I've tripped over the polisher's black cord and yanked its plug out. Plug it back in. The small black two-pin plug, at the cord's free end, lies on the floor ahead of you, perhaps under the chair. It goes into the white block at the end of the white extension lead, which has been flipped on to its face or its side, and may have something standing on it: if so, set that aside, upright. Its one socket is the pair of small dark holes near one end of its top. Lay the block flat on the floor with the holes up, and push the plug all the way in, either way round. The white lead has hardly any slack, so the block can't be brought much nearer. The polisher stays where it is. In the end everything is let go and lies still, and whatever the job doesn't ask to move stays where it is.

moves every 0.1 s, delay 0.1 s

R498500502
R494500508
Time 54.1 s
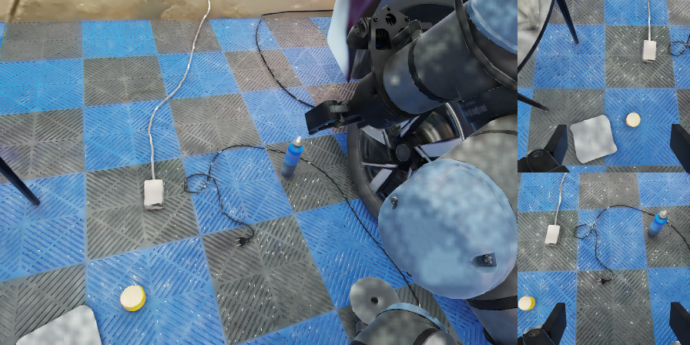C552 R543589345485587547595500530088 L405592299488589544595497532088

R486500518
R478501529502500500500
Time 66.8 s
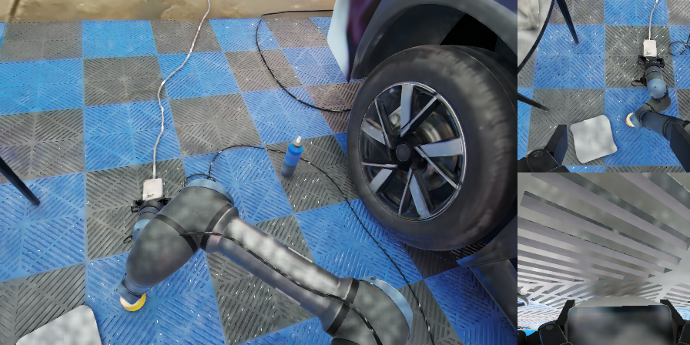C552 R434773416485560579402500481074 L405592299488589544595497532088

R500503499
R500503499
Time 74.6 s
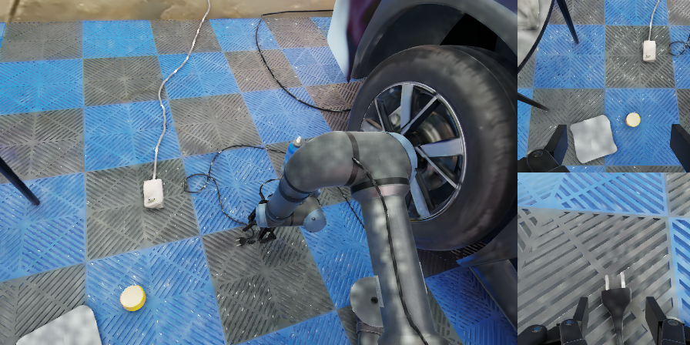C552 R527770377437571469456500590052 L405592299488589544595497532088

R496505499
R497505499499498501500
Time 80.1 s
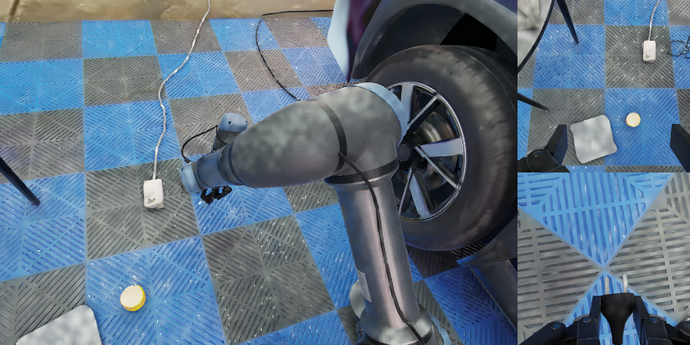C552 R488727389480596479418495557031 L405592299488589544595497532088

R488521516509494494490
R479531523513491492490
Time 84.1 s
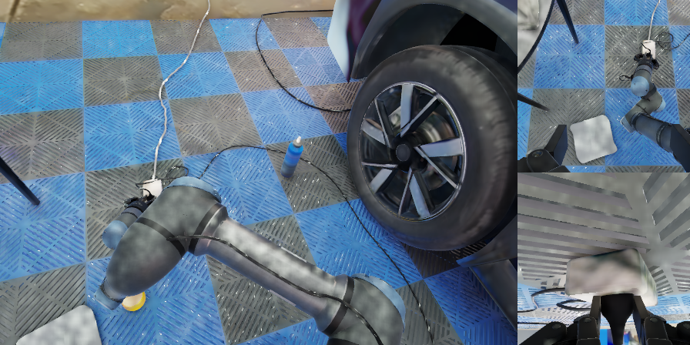C552 R433767412508559580401499511030 L405592299488589544595497532088

R501504500
R501505500
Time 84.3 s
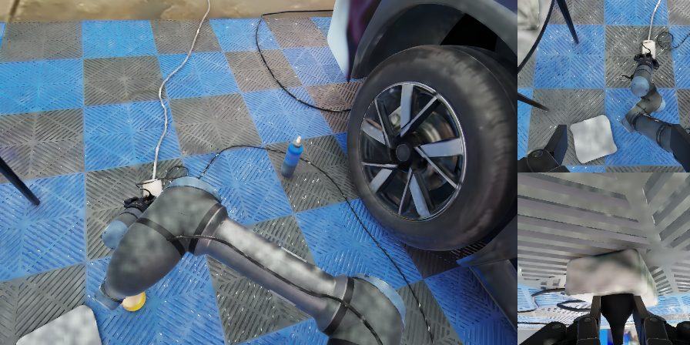C552 R432768412508559581401498511030 L405592299488589544595497532088

R502506500
R500500500
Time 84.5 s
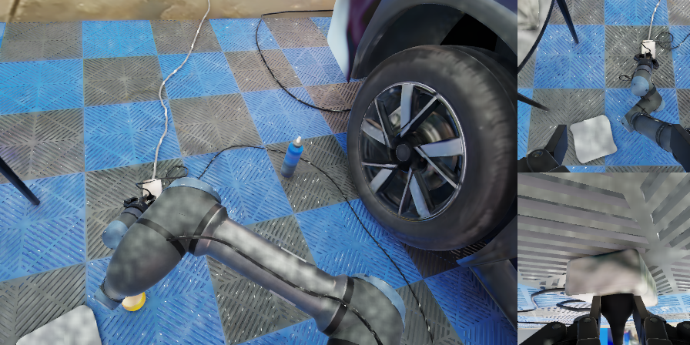C552 R432768412508558581401498511030 L405592299488589544595497532088

R500500500500500500490
hold
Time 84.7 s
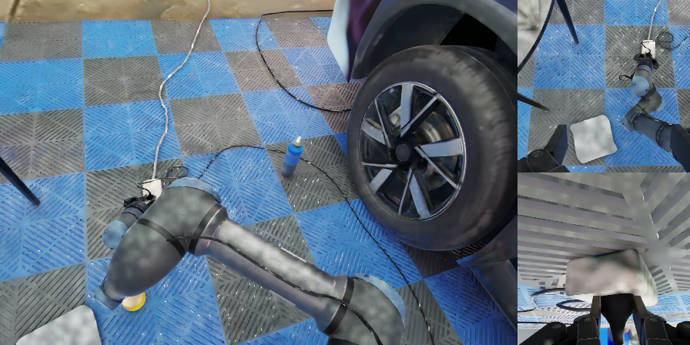C552 R432768412508559581401499511030 L405592299488589544595497532088

hold
hold
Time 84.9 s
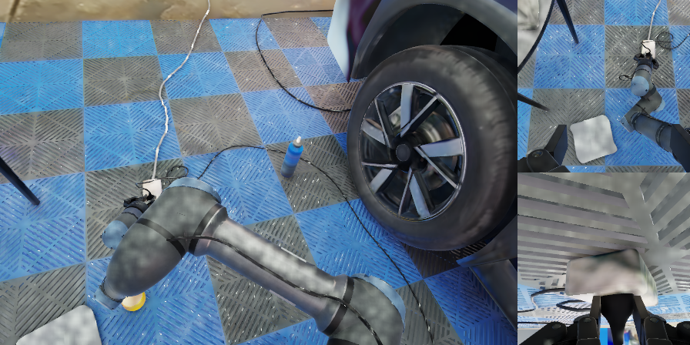C552 R432768412508558581401498511030 L405592299488589544595497532088

hold
R500500500500500500528
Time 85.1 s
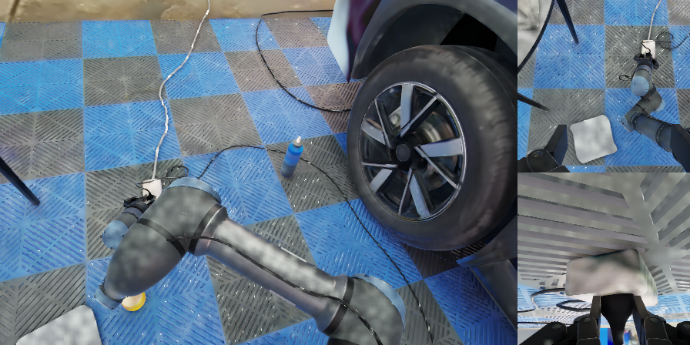C552 R432768412508558581401498511030 L405592299488589544595497532088

R500500500500500500528
R500500500500500500529
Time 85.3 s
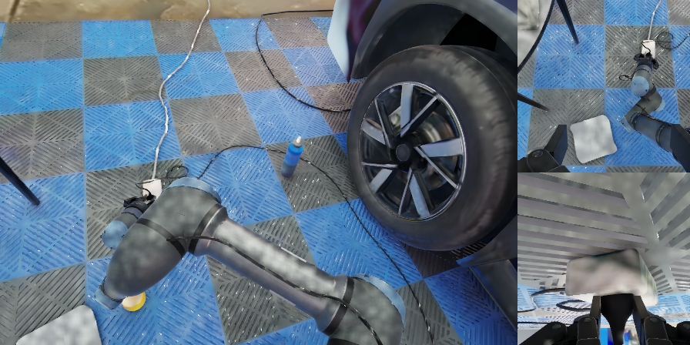C552 R432768412508558581401498511039 L405592299488589544595497532088

R500500500500500500520
R500500500500500500507
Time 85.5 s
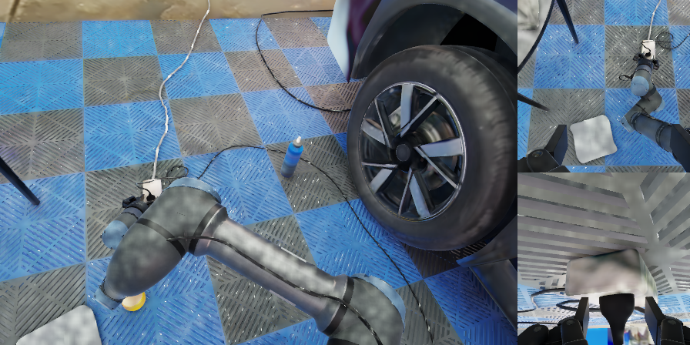C552 R432768412508558581401498511059 L405592299488589544595497532088

hold
hold
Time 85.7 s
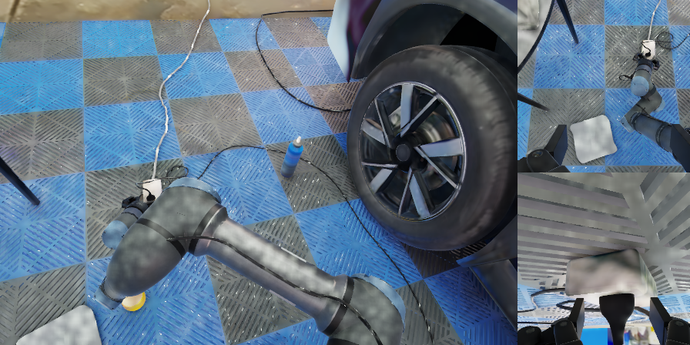C552 R432768412508558581401498511058 L405592299488589544595497532088

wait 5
R500496495
R499492489
R497481476
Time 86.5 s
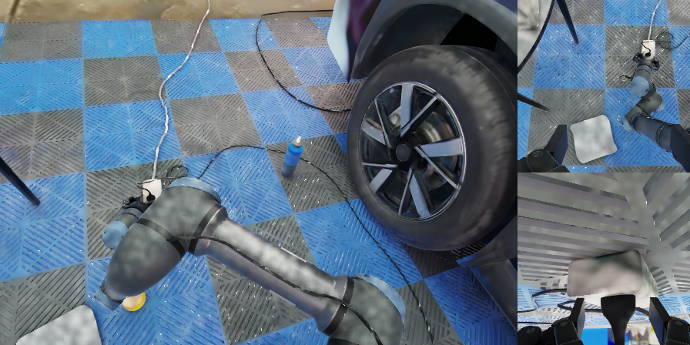C552 R433767410508559581401499511058 L405592299488589544595497532088

R494472467
R494468460
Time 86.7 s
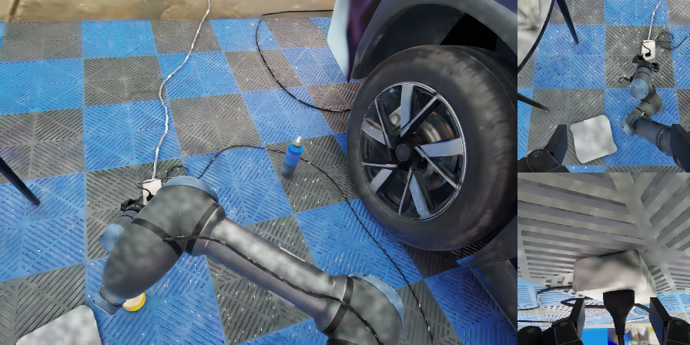C552 R432763405508559581401499511058 L405592299488589544595497532088

R494468460
R495475470
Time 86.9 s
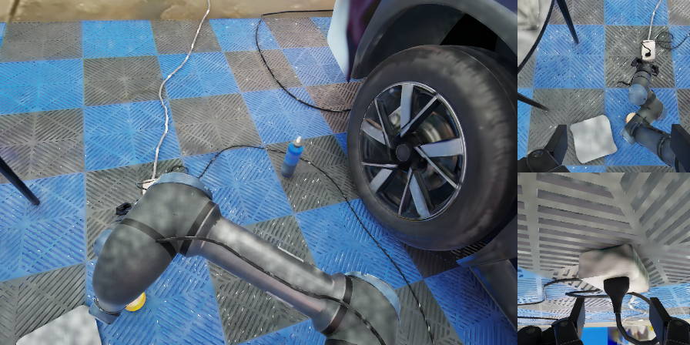C552 R431758397508559581401499511058 L405592299488589544595497532088

R496481479
R498491491
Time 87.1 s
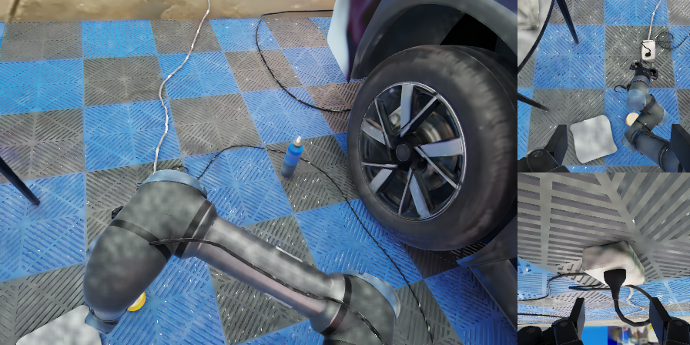C552 R431754393508558581401499511058 L405592299488589544595497532088

R498495496
R498498500
